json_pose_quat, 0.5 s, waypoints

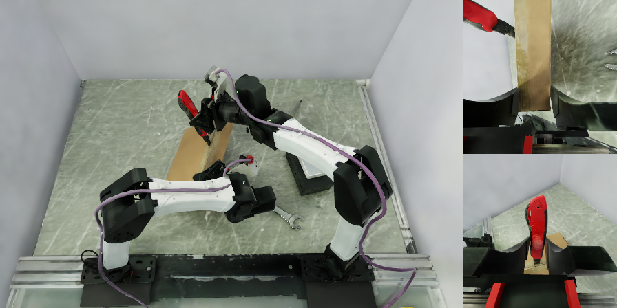R 360 86 253, 37 89 -26, 88 -43 -20, 34. L 216 63 139, 81 32 -49, -17 -67 -72, 62. Camera -189 2 958, 52 -1 -85, -1 -100 1
{"right": {"position": [0.360, 0.086, 0.253], "rotation": [0.388, -0.703, -0.367, -0.469], "gripper": 0.034}, "left": {"position": [0.216, 0.063, 0.139], "rotation": [0.317, -0.824, 0.254, -0.395], "gripper": 0.062}}

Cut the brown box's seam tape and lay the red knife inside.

{"right": {"position": [0.357, 0.094, 0.269], "rotation": [0.393, -0.692, -0.373, -0.477], "gripper": 0.000}, "left": {"position": [0.216, 0.063, 0.140], "rotation": [0.318, -0.823, 0.255, -0.396], "gripper": 0.045}}
